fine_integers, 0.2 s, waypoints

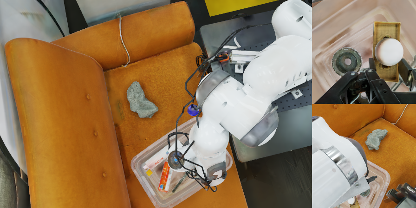R 315 259 104, -35 6 -93, 24 97 -2, 38. Camera 516 240 1499, -5 -20 -98, -97 24 0
31537,25854,10429,-3360,-27538,-307,3814

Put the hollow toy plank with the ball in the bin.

31618,26396,7372,-3490,-27601,32,33
